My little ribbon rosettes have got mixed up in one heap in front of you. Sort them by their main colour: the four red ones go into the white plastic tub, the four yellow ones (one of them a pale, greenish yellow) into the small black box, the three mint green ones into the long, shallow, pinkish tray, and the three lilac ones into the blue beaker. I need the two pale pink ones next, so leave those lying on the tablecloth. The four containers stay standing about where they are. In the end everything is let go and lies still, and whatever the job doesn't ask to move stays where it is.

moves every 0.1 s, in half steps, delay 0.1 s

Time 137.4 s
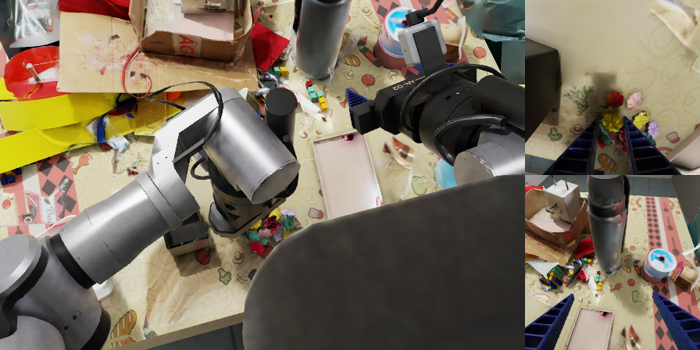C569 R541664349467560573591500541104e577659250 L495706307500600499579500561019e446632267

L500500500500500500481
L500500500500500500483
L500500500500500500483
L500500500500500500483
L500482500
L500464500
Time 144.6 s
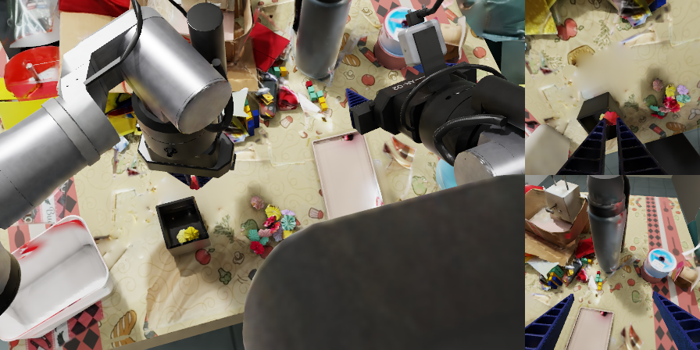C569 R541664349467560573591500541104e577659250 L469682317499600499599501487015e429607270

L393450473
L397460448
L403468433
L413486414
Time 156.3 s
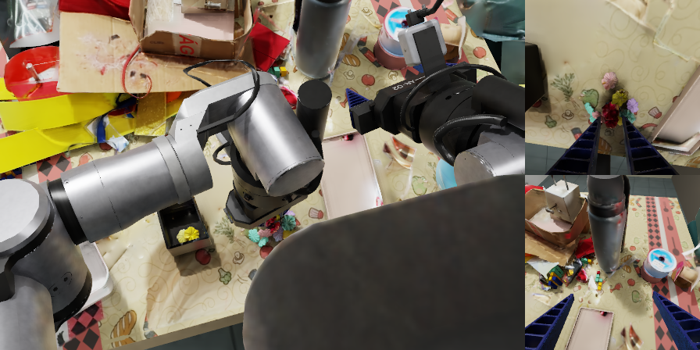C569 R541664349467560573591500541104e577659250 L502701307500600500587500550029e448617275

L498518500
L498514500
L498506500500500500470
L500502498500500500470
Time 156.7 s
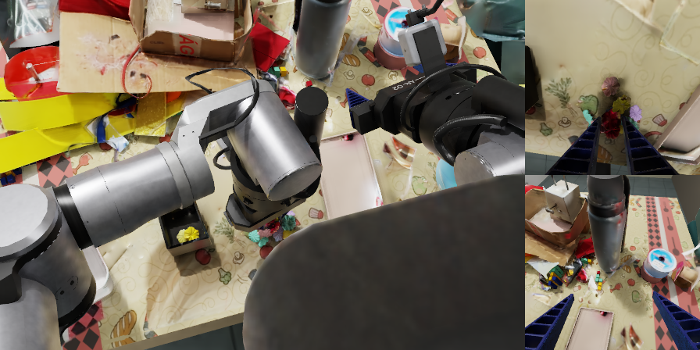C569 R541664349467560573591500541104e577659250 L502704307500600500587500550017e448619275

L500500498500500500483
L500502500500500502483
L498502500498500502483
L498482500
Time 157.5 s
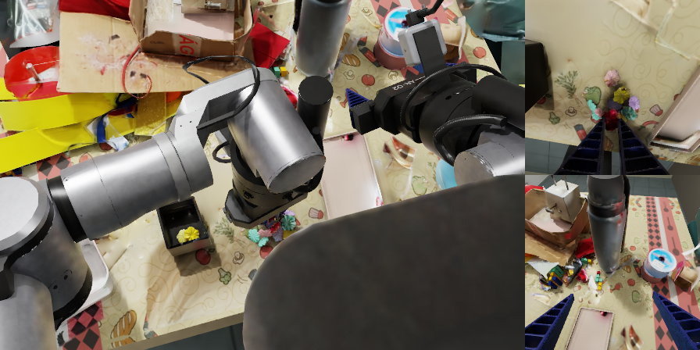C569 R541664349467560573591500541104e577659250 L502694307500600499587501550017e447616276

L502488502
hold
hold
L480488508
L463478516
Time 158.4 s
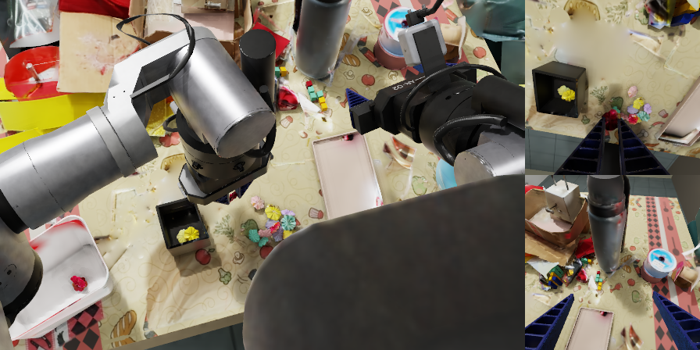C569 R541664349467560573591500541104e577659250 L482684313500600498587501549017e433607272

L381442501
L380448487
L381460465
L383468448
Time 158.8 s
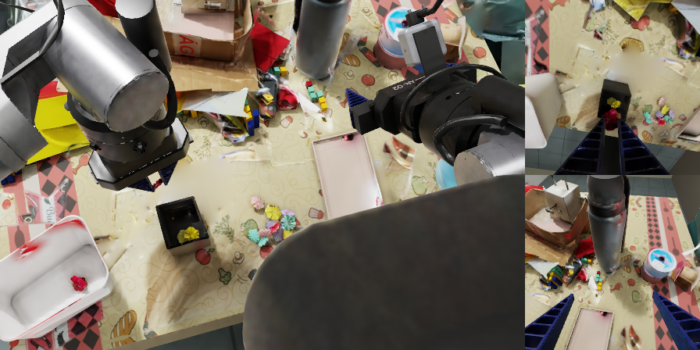C569 R541664349467560573591500541104e577659250 L457673310500600499587501550017e417600262

L391486430
L397502419
L414534411
L425556407
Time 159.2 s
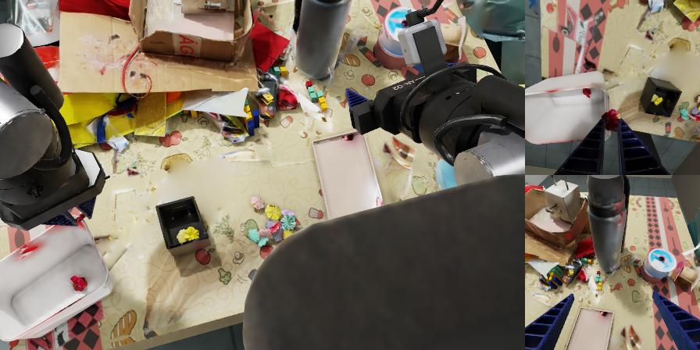C569 R541664349467560573591500541104e577659250 L436673295499600500587501550017e403596244

L446584420
L461602438
L481598459
L489584475
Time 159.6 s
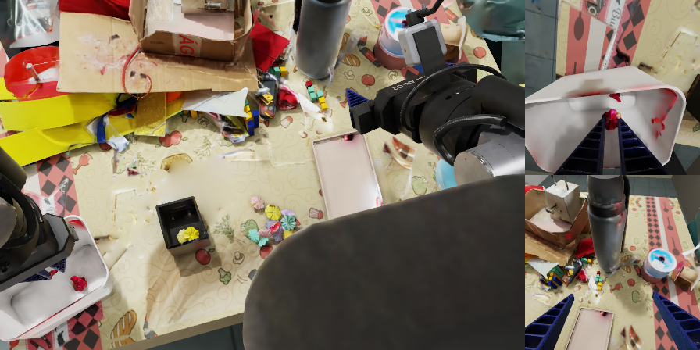C569 R541664349467560573591500541104e577659250 L427691283499600499587501550017e398598232

L498558491e504540493
L500540492e504532493
L500518498
L500508500
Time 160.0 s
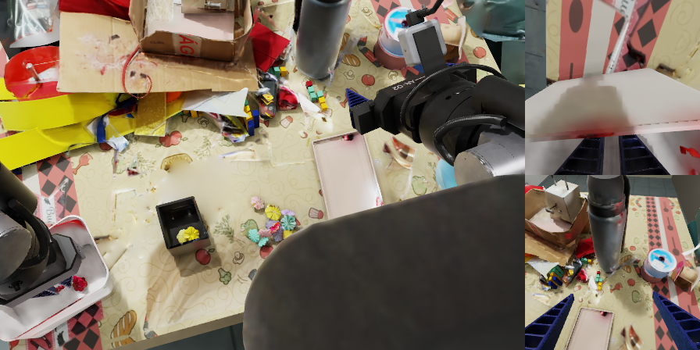C569 R541664349467560573591500541104e577659250 L427699281500600499587501550017e398604231

hold
hold
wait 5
L500498500500500500514
L500498500500500500507
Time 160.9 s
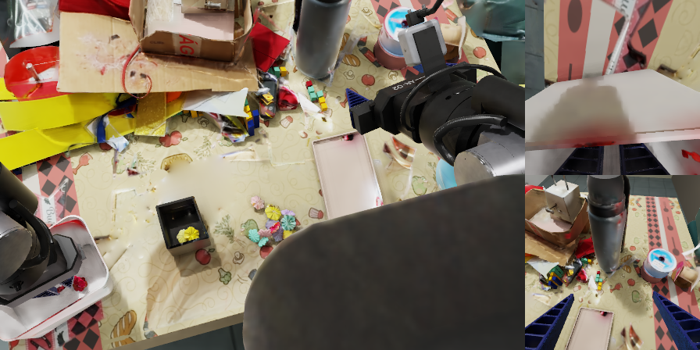C569 R541664349467560573591500541104e577659250 L426700282500600499587501550018e398604231

L502478500
L502460500
L514422511502498500500
L527396514
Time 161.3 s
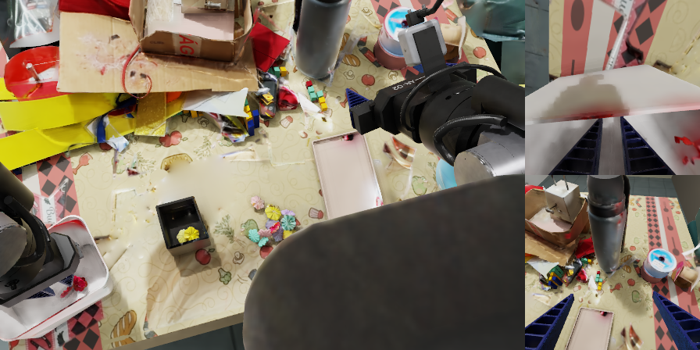C569 R541664349467560573591500541104e577659250 L428692281500600498586501551024e398601232

L555394529504498501500
L574408535
L599432543502498498500
L608452549
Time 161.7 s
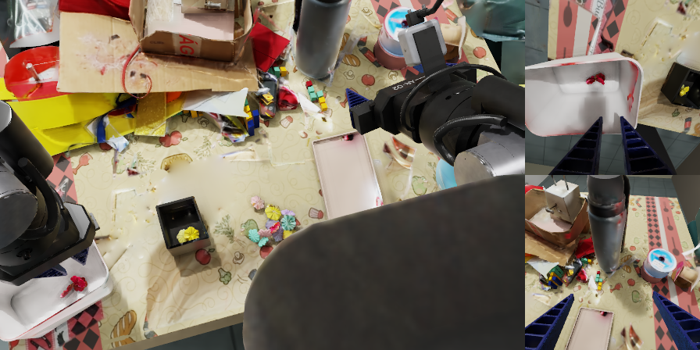C569 R541664349467560573591500541104e577659250 L442674287500600499585501553024e402598241

L616474549502498500507
L614490547502496500507
L613506546500496500505
L613516546500494500500
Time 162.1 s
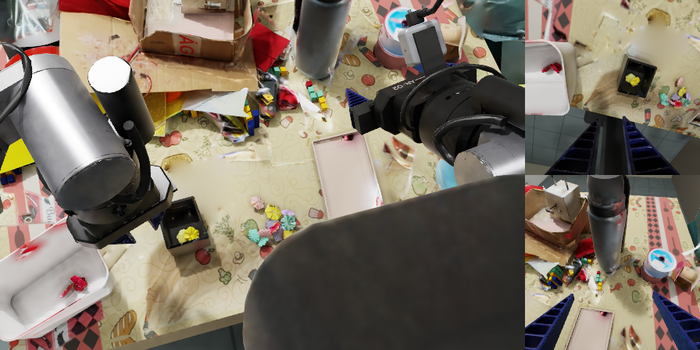C569 R541664349467560573591500541104e577659250 L466672297501600499583500556030e415603259

L611528546500494502500
L607536545500496502500
L601548542500494500500
L599558541500494500500e597518543
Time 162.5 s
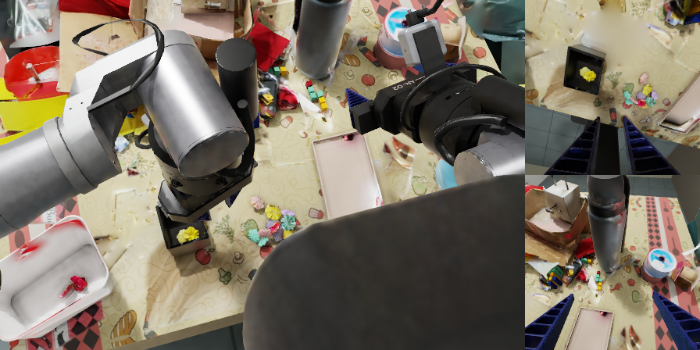C569 R541664349467560573591500541104e577659250 L489679306501600500581500559031e433608272

L581568533e588520528
L561570530502496502500
L531556517
L511542505
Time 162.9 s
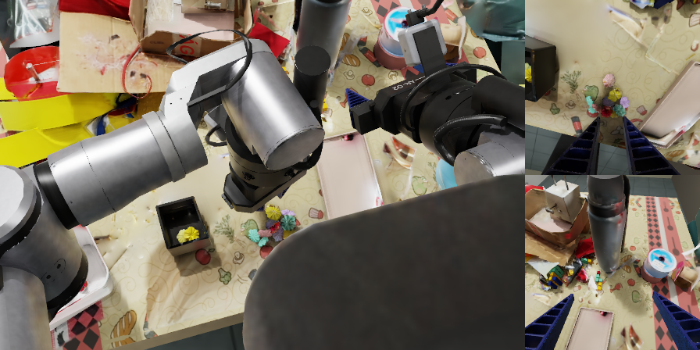C569 R541664349467560573591500541104e577659250 L503693312500600500580500560031e448613277

L500522502
L500508498
hold
hold
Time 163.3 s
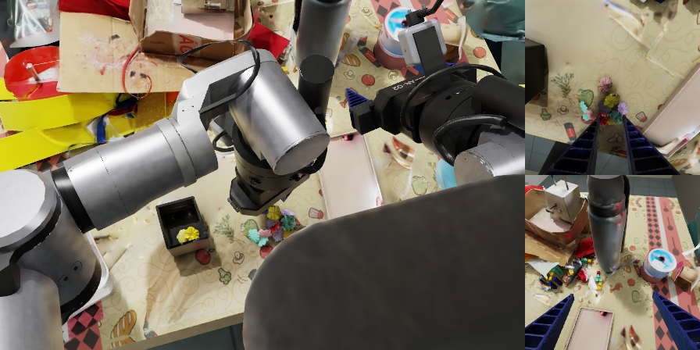C569 R541664349467560573591500541104e577659250 L503696312500600500580500561031e450616276

L500528500
L500556500
L499558496
L498542498
L500524500
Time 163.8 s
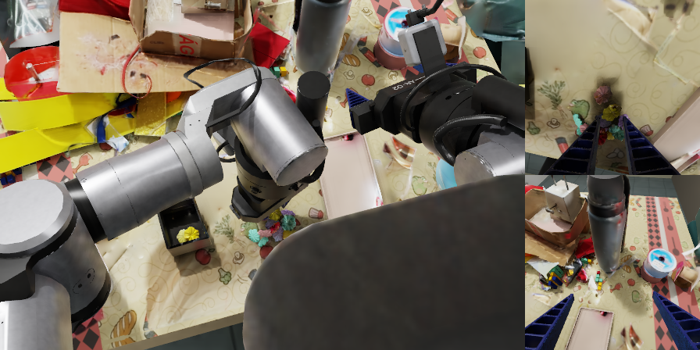C569 R541664349467560573591500541104e577659250 L503705312500600500580500560031e452619275

L498516500
L500506500500500500469
L498502500500500500469
L500500500500500500482
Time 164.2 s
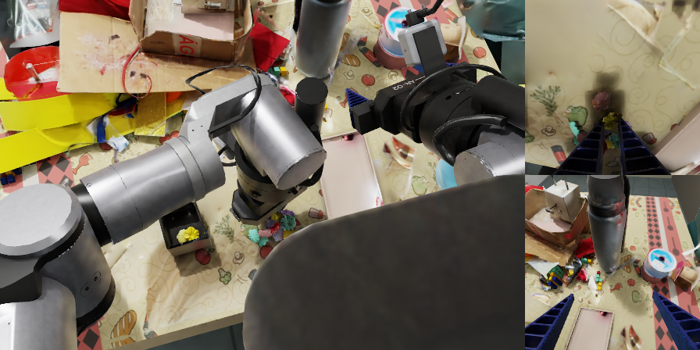C569 R541664349467560573591500541104e577659250 L503707312500600500580500561016e452620275

L500500500500500500484
L500500500500500500484
L500500500500500500484
L500482500
L500464500
L499436504
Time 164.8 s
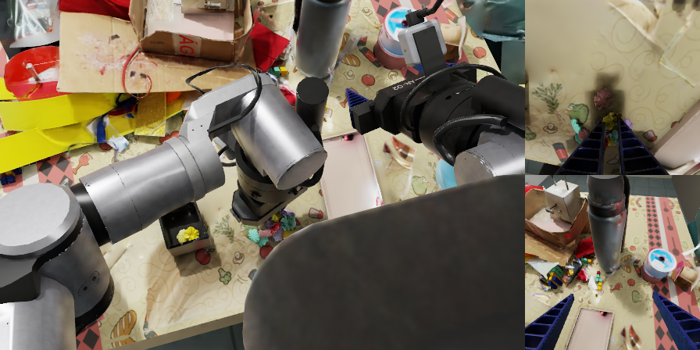C569 R541664349467560573591500541104e577659250 L503704311500600499580500560016e452618276

L499418504
L501444504
L503480505
hold
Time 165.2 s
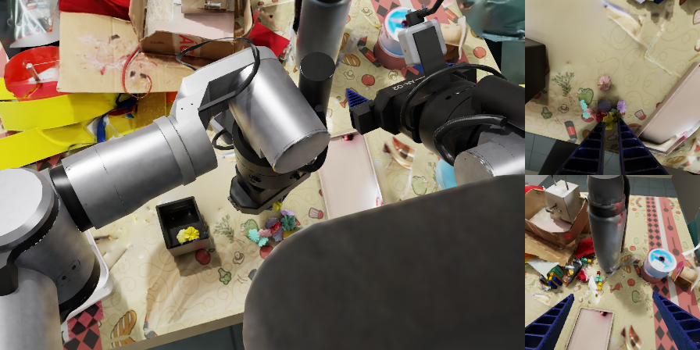C569 R541664349467560573591500541104e577659250 L503694312500600500580500560016e448614277

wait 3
L479490495
L457482492
L413470486
L386464480
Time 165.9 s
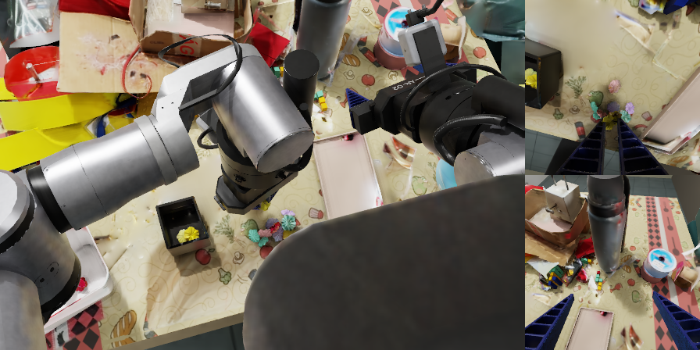C569 R541664349467560573591500541104e577659250 L494690310500600500580500560016e440612274

L373476479
L382490477
L416524483
L449550490e473530467
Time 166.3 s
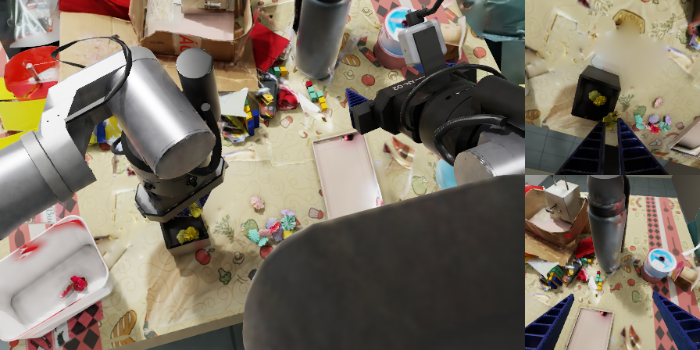C569 R541664349467560573591500541104e577659250 L471688307500600500580500561016e424610266

L479550491e494534482
L493538496
L502518500
L498508498
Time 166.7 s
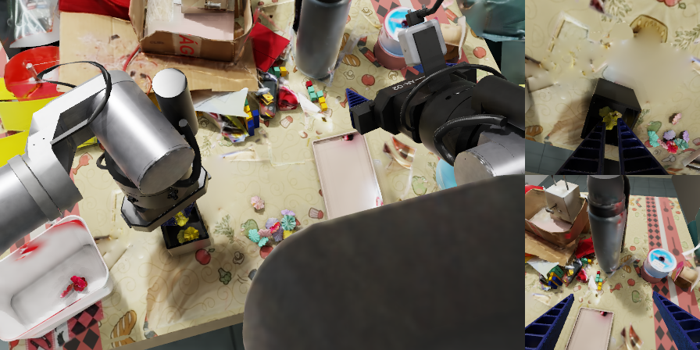C569 R541664349467560573591500541104e577659250 L468696306500600500580500561016e422614263

hold
hold
L500502500500498500514
L500500500500498500507
L500484498500500500505
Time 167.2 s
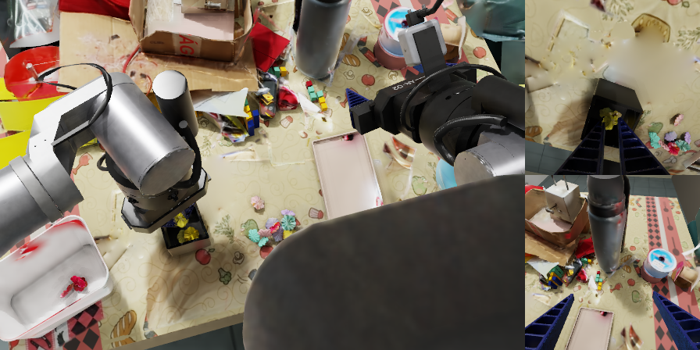C569 R541664349467560573591500541104e577659250 L468696306500600500579500561024e422613263

L500466498
L526454502500498500500
L553452500500494500500
L594468495500494500505
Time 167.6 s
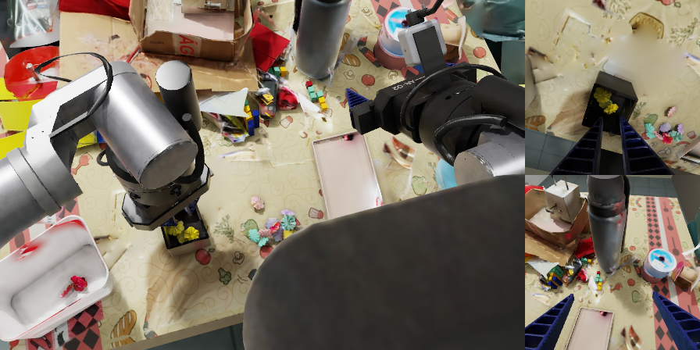C569 R541664349467560573591500541104e577659250 L473689305500600499578501563023e425612266

L612486493502492500505
L621506491502492500500
L615516491500490500500
L601526490500492500500
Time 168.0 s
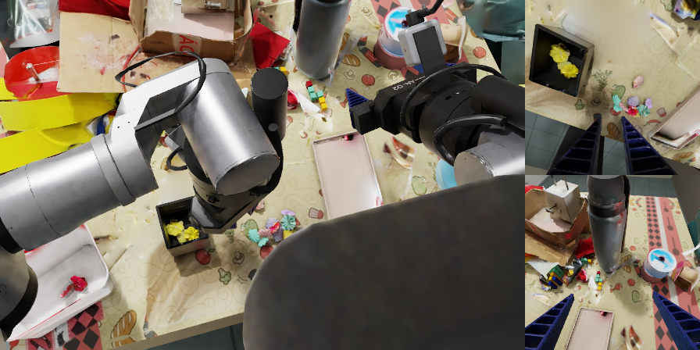C569 R541664349467560573591500541104e577659250 L498689303501600499573500568027e439614273

L583532494500494502500
L552532498
L527528500500496500500
L506516501
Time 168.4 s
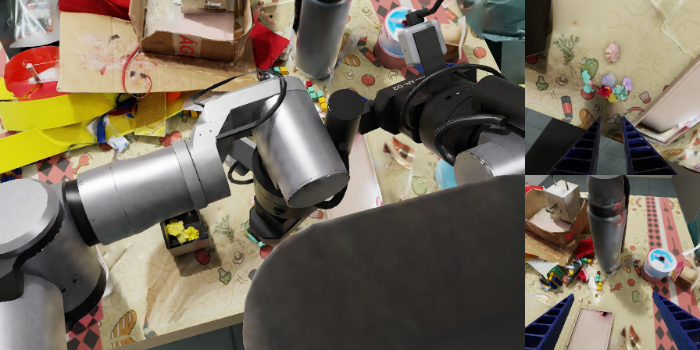C569 R541664349467560573591500541104e577659250 L509695303500600499571500570027e450618276

L503506497
hold
hold
L500526500
L500554500
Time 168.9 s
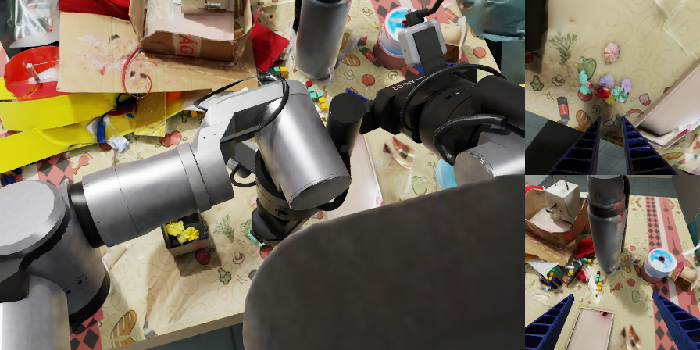C569 R541664349467560573591500541104e577659250 L510697303501600500571500571027e451619275

L499556496
L498542498
L500524500
L498514500
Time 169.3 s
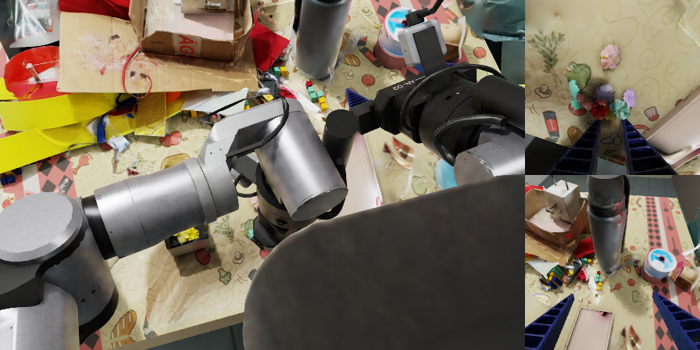C569 R541664349467560573591500541104e577659250 L510706303500600499571500571027e452623274

L500506500500500500472
L500504498500500500472
L500502498500500500484
L500500498500500500485
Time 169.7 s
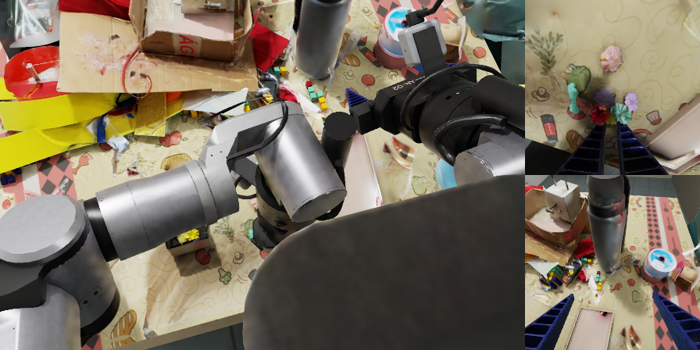C569 R541664349467560573591500541104e577659250 L510707303500600499571500571016e452623274

L500500498500500500485
L500484498
L500466500
L499436506
L499418506
L501444506
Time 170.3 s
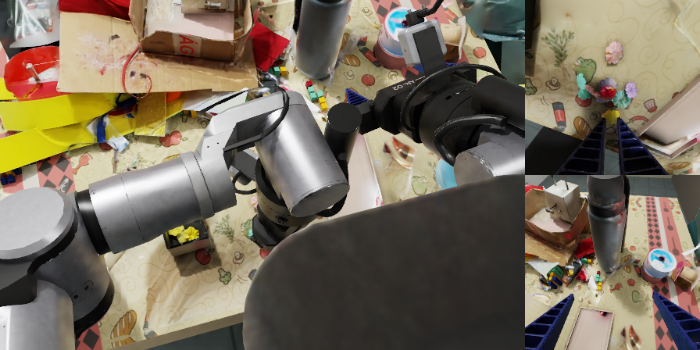C569 R541664349467560573591500541104e577659250 L510696302500600498570501571016e451620275

L501480504
hold
hold
hold
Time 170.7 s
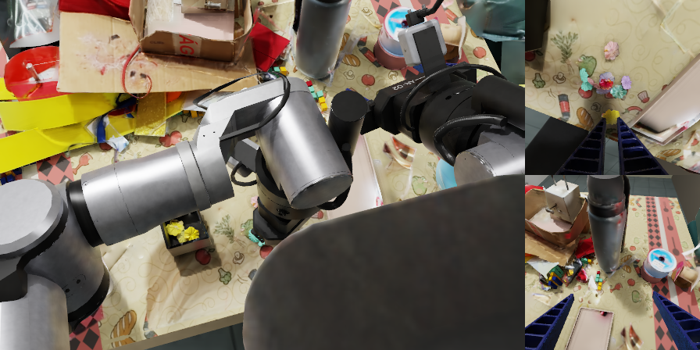C569 R541664349467560573591500541104e577659250 L510694302500600499571500571016e449617275

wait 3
L483494502
L464490504
L427482506
L398478505
L381480508
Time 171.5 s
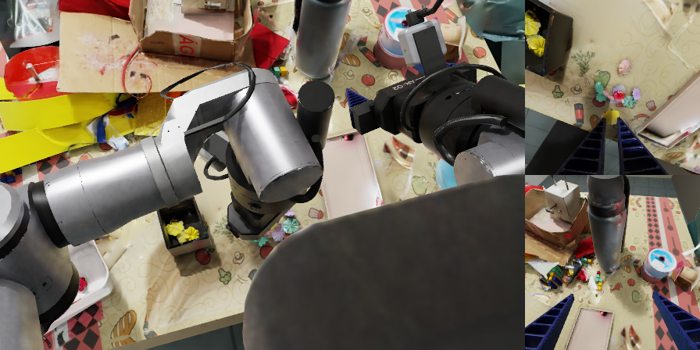C569 R541664349467560573591500541104e577659250 L496690304500600499571500571016e439615273

L381484508
L392496506
L404506507
L438528502
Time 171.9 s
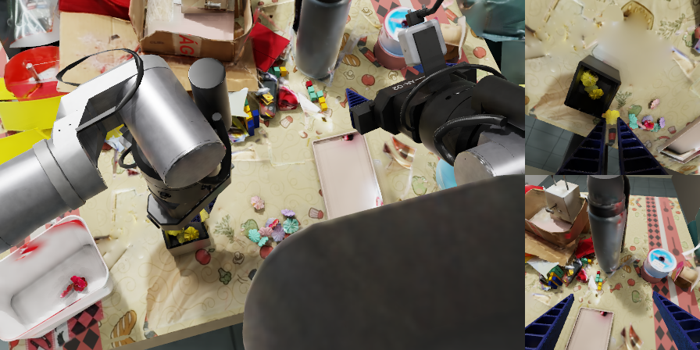C569 R541664349467560573591500541104e577659250 L473688306500600499571500570016e425612266

L463546502
L484544496
L493534496
L500518500
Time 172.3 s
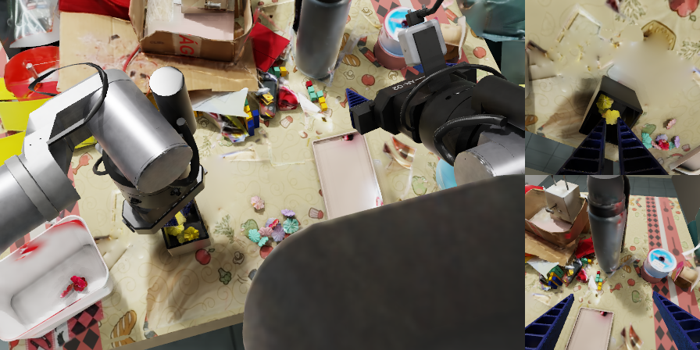C569 R541664349467560573591500541104e577659250 L468695306500600500570500571016e422614263

L500510498
L500504498
L502504498
L502504498
L500504498
hold
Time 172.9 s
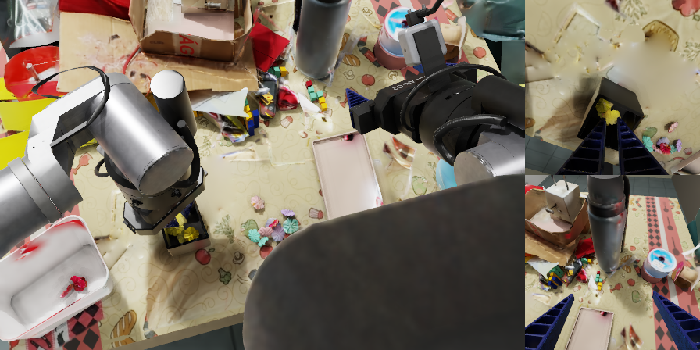C569 R541664349467560573591500541104e577659250 L468696306500600499570500571016e422615263

hold
hold
hold
R494506490487500495460 L500500500500500500514
R488512481476500488460 L500498500500500500507
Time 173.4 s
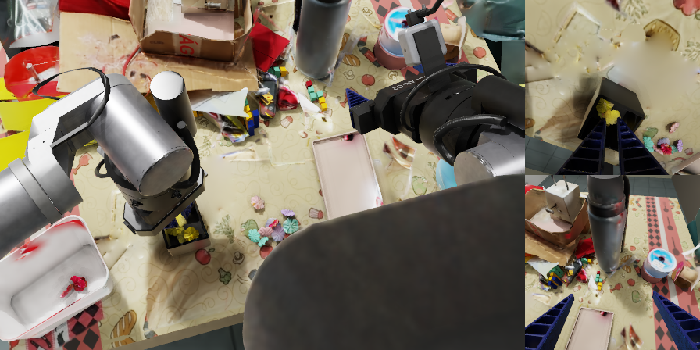C569 R541665348469564570591500540091e578657256 L468697306500600499571500571017e422614263

R471518465455504480460e495468620 L498478500500500500505
R459532447434510473460e638356729 L494458499
R445536436431518472471 L463428493
R463566410414536464487e559284719 L432412484
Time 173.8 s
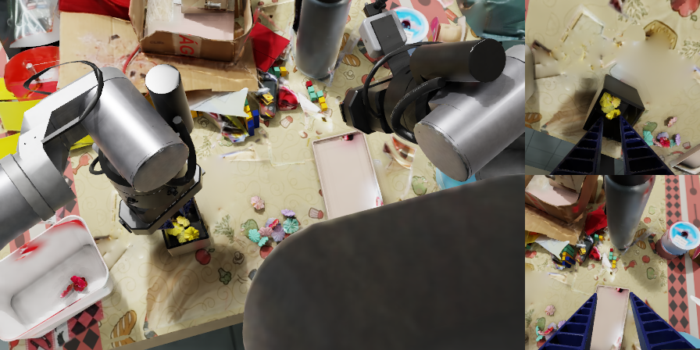C569 R529668340474584548591506540033e582646279 L465689304501600498571501571023e418610260

R472584391410566465500e479330661 L404416480
R478582390417588467500e432392601 L397426476
R464576395439602480500e427462543 L392442471
R450570406463600492500e438514500 L394452472
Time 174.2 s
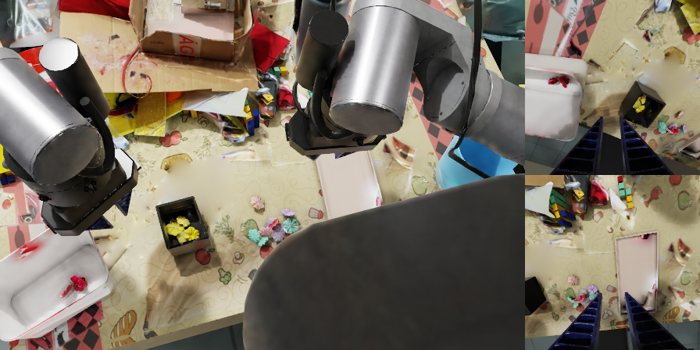C569 R520682321498600507600503492032e581629298 L444674300500600499571500571023e407600250

R448564422482584498500 L421474478
R459556439494568501500 L450492486
R474544463498546502500 L479500493
R483536476498524502500e502500498 L492498498
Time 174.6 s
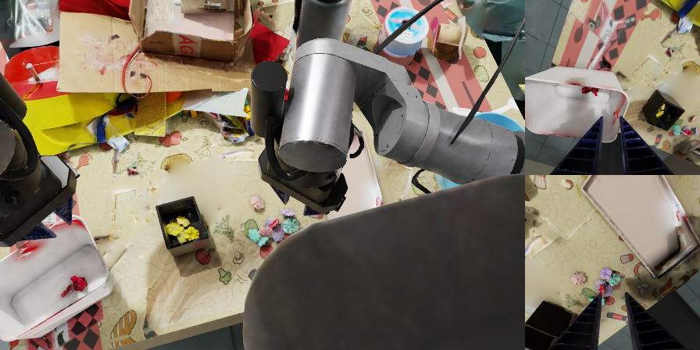C569 R511694308499600500583501444032e574634296 L432671296500600499571501571023e401596242

R494518490500512500500e506486510
R502506500
R500500502
hold
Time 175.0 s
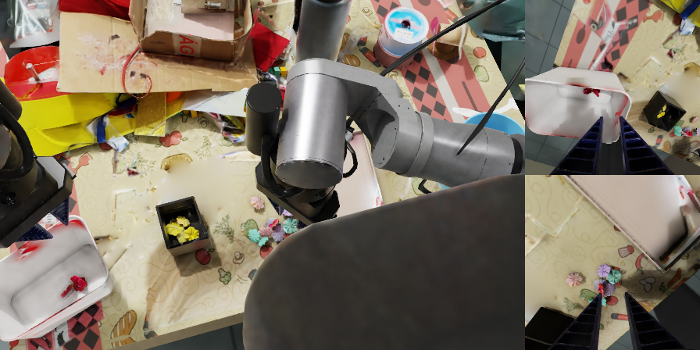C569 R510696307499600499579500439032e574634296 L432671296500600499571500571023e401596242

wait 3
R502526500
R504554499
R506556493
R503542495e505494505
R500524498e504486511
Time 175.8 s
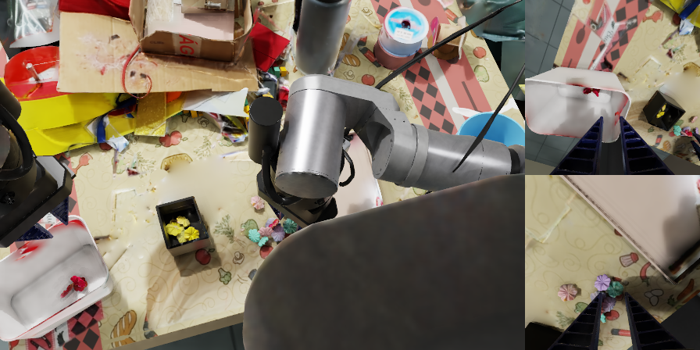C569 R510705306498600499580501439032e575635295 L432671296500600499571500571023e401596242

R506514501
R500506498498500500468
R500504498498500500468
R500500500500500500482
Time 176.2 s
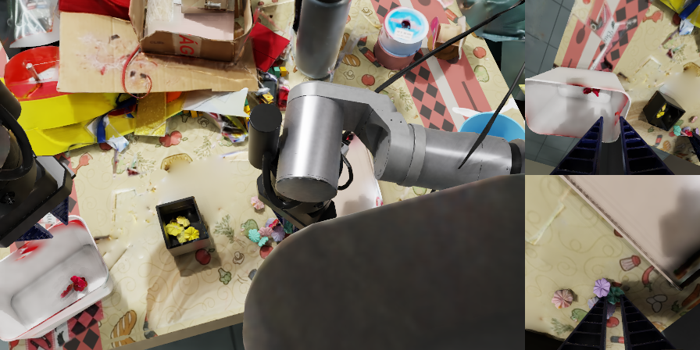C569 R511707307499600499580500439014e576634296 L432671296500600499571500571023e401596242

R500500500500500500486
R500500498500500500487
R500500498500500500487
R500482498
R500464498
R498436502e504462528
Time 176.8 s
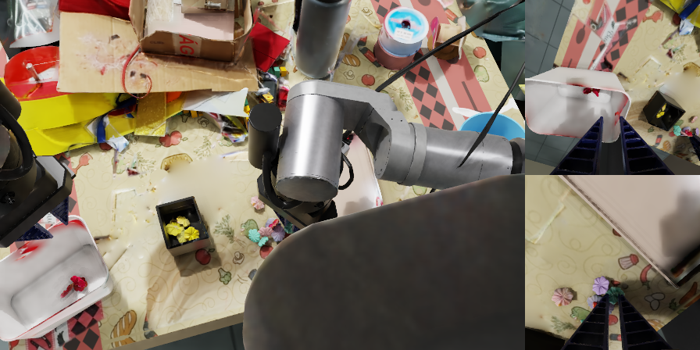C569 R511704306499600499580500439014e576632297 L432671296500600499571500571023e401596242

R500420502e504450536
R501448504
R500484502
hold
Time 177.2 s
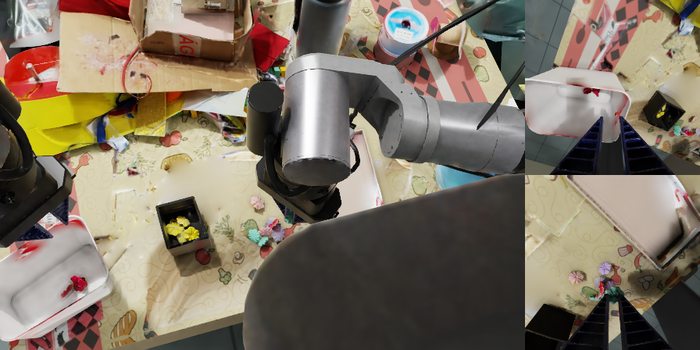C569 R511694307499600500580501440014e577627301 L432671296500600499571500571023e401595242

hold
R521504509
R541508520
R572520537
R592528548e579478494
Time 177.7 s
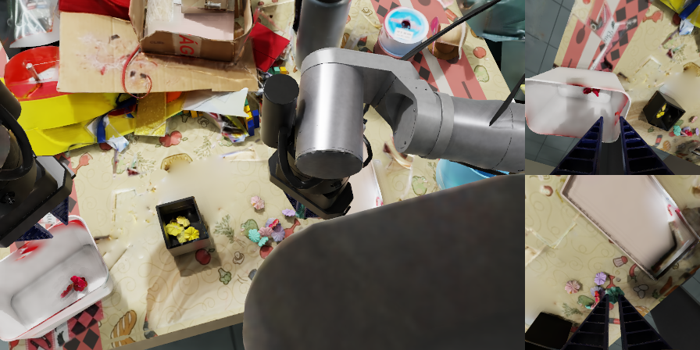C569 R519695311499600500580501440014e583626300 L432671296500600499571500571023e401595242

R586536544e570480491
R568540536
R539536517
R523530507
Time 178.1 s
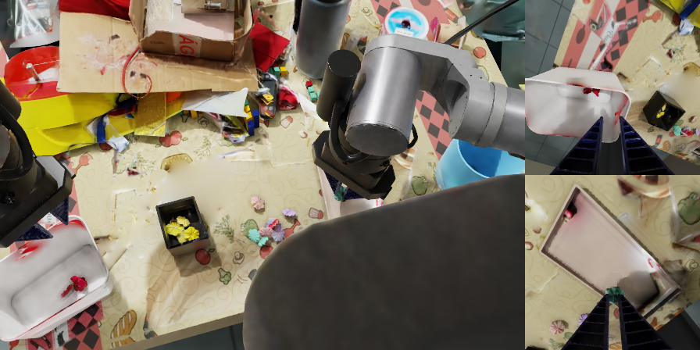C569 R533703319499600500580500439014e593624298 L432671296500600499571500571023e401595242

R506518501
R504508499
hold
hold
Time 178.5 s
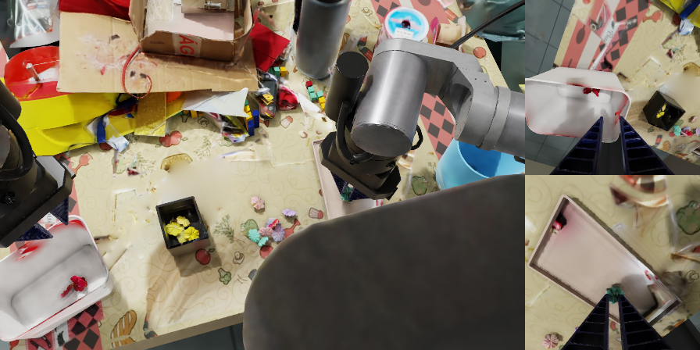C569 R534705319499600500579500439014e594624298 L432671296500600499571500571023e401595242

R498500500500500500514
R498498500500500500507
R491484496500496500500
R483468494500494500500
R444456483500484502508
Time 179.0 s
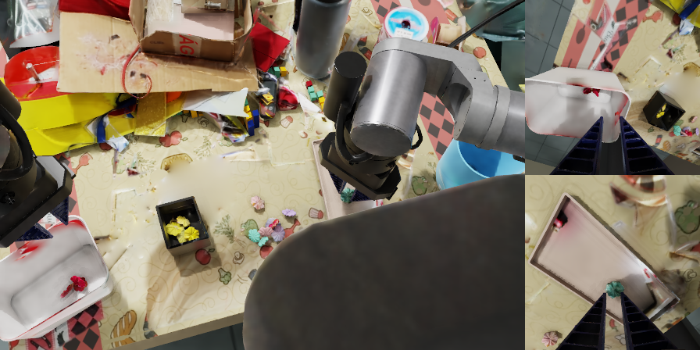C569 R532702318500600499581500441021e591624299 L432671296500600499571500571023e401595242

R414452474500474502508
R402466469500470502506
R412482474500472500500
R441500480500480498500
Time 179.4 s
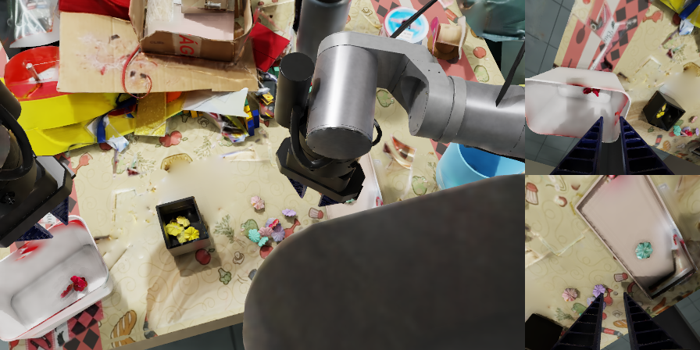C569 R514695313499600499591501458028e580623302 L432671296500600499571500571023e401595242

R465512490500488498500
R490512498
R496502501e497490505
Re503488507
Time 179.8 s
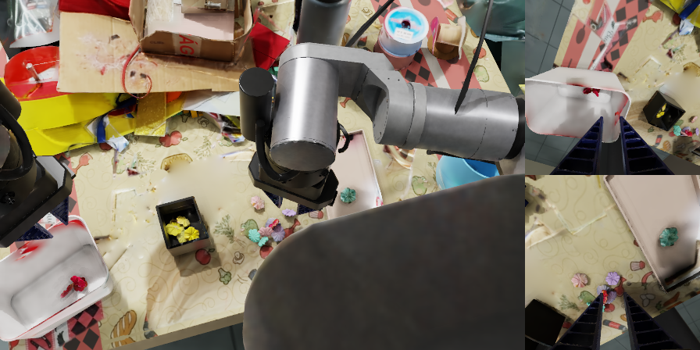C569 R510697311499600499593500463028e574623303 L432671296500600499571500571023e401595242

hold
hold
hold
R502524500
R502548500
